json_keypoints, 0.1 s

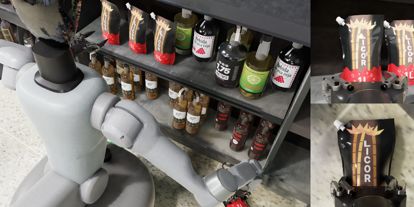R 329 -566 32, 1 1 -100, 70 -71 0, 83. L 501 294 575, 98 -21 4, -21 -98 -1, 97. Camera -429 -575 1427, 58 35 -73, 52 -86 0
{"right": {"points": [327.3, -567.3, 151.8, 293.0, -529.2, 31.7, 365.2, -602.8, 32.0]}, "left": {"points": [383.6, 319.4, 570.2, 488.2, 236.8, 574.1, 513.2, 350.6, 575.0]}}

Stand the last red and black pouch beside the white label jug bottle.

{"right": {"points": [323.1, -565.1, 189.9, 306.4, -539.7, 69.6, 350.8, -584.4, 70.5]}, "left": {"points": [383.6, 319.3, 570.2, 488.3, 236.7, 574.1, 513.2, 350.6, 575.0]}}
